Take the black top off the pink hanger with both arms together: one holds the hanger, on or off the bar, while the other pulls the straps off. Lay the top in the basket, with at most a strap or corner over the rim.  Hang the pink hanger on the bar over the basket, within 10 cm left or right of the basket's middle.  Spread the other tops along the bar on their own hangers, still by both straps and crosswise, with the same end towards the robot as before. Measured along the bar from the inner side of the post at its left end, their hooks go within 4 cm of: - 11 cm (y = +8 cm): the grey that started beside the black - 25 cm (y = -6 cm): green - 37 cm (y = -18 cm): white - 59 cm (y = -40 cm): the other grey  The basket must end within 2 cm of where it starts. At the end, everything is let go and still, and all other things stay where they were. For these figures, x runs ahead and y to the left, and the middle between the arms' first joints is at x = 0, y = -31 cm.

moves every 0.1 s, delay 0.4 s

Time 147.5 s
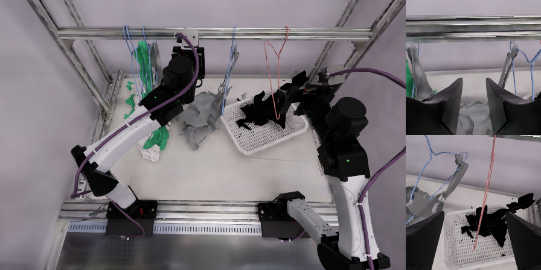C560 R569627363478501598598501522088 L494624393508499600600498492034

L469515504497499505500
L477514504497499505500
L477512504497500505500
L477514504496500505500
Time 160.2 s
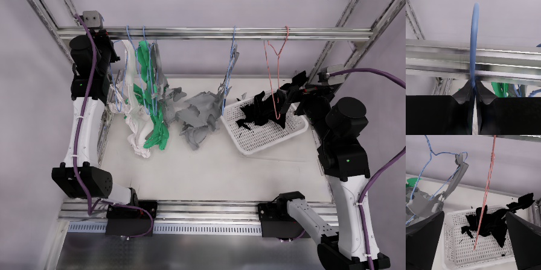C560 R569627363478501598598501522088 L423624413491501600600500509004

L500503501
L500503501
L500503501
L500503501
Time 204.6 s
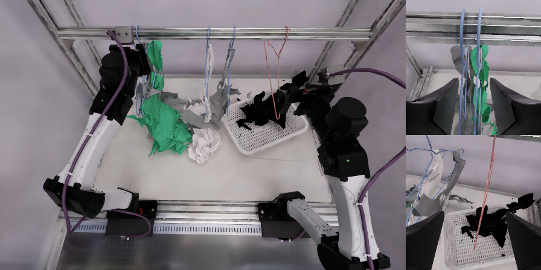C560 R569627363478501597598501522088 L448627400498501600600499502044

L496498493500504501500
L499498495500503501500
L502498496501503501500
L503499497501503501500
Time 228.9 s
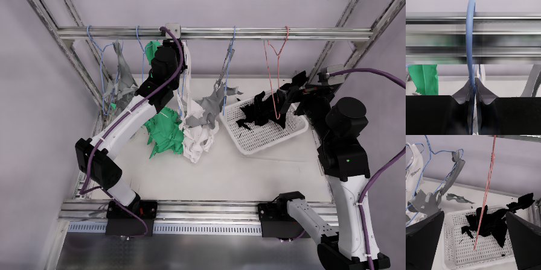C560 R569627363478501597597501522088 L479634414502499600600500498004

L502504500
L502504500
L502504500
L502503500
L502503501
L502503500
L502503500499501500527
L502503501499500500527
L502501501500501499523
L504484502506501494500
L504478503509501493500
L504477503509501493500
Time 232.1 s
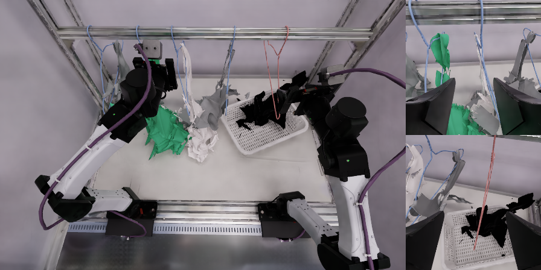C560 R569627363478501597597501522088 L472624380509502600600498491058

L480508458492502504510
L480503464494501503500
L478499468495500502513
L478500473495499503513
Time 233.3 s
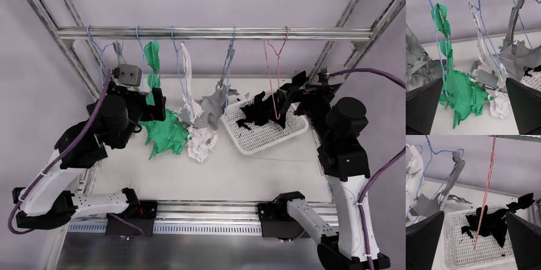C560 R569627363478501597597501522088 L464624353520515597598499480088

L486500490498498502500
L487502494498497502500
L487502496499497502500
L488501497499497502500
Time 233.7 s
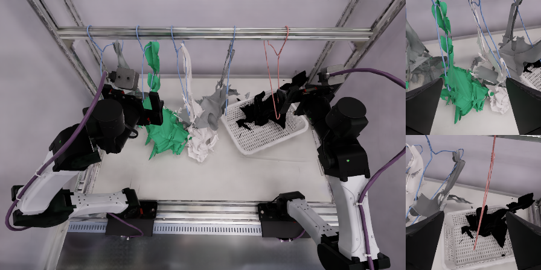C560 R569627363478501597597501522088 L463624350521516596598500479088

L489500497500497502500
L490501497499498502500
L491500497
L493500498
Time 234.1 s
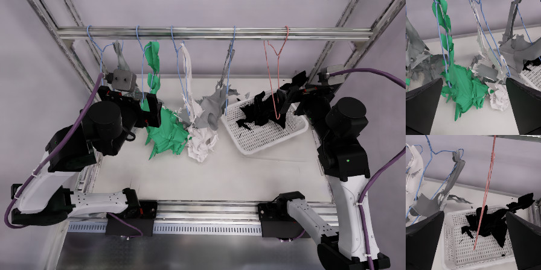C560 R569627363478501597597501522088 L462624349521517596598499479088

L497500499
hold
hold
hold
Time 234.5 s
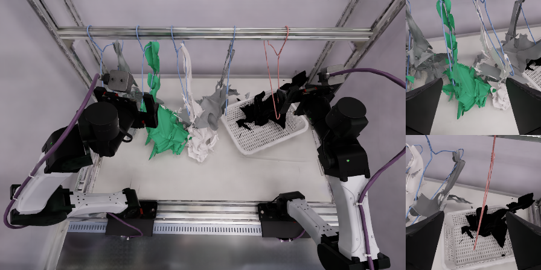C560 R569627363478501597597501522088 L459624348519517597598500481088

L502500501
L502500501
L502500501
L502500501
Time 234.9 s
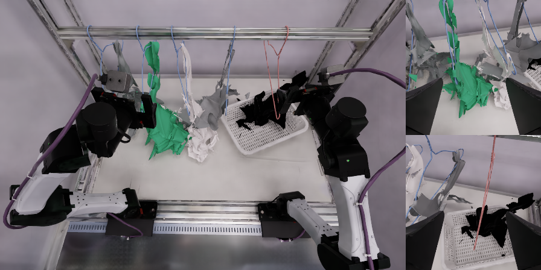C560 R569627363478501597597501522088 L458624348518518597598500481088

L502500501
L502500501
L502500501
L502500500
L503500500
L503500500
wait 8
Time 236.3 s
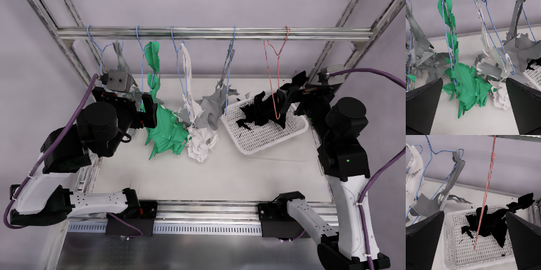C560 R569627363478501597597501522088 L459624348519518597598500481088

hold
hold
hold
hold
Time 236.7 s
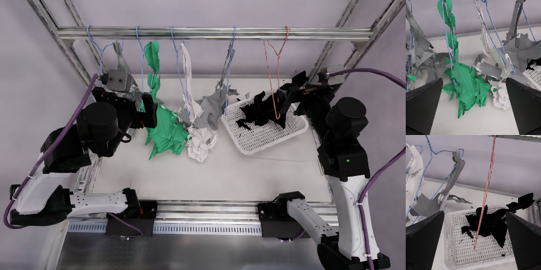C560 R569627363478501597597501522088 L459624348519518597598500481088

hold
hold
hold
hold
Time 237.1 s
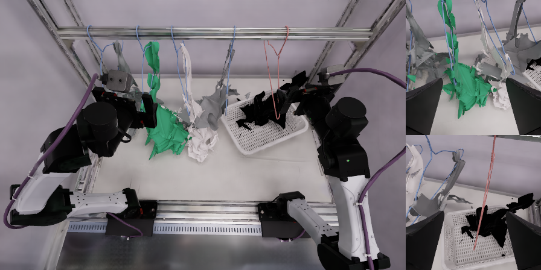C560 R569627363478501597597501522088 L459624348519518597598500481088

done
